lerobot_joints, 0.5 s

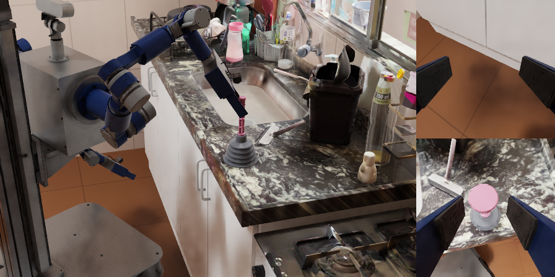R joints 111 53 88 98 -58 79 43, 293 -575 172, 41 -34 -85, -65 -76 0, 52. L joints -103 -103 60 -30 42 -8 -10, 567 392 -581, 73 3 -68, 2 -100 -2, 86. Torso joints 335. Base. Camera -874 -1632 903, 62 63 -47, 71 -70 0
{"right_j1.pos": 111.2, "right_j2.pos": 52.7, "right_j3.pos": 87.6, "right_j4.pos": 98.1, "right_j5.pos": -58.3, "right_j6.pos": 79.4, "right_j7.pos": 42.9, "right_grip.pos": 60, "left_j1.pos": -102.6, "left_j2.pos": -103.2, "left_j3.pos": 59.6, "left_j4.pos": -30.3, "left_j5.pos": 42.2, "left_j6.pos": -8.5, "left_j7.pos": -9.7, "left_grip.pos": 100, "t1.pos": 335.1, "forward.pos": 0.0, "left.pos": 0.0, "turn_left.pos": 0.0}

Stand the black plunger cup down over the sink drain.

{"right_j1.pos": 111.2, "right_j2.pos": 52.7, "right_j3.pos": 87.7, "right_j4.pos": 98.1, "right_j5.pos": -58.4, "right_j6.pos": 79.4, "right_j7.pos": 42.9, "right_grip.pos": 11, "left_j1.pos": -102.6, "left_j2.pos": -103.2, "left_j3.pos": 59.6, "left_j4.pos": -30.3, "left_j5.pos": 42.2, "left_j6.pos": -8.5, "left_j7.pos": -9.7, "left_grip.pos": 100, "t1.pos": 335.1, "forward.pos": -0.1, "left.pos": 0.0, "turn_left.pos": 0.0}
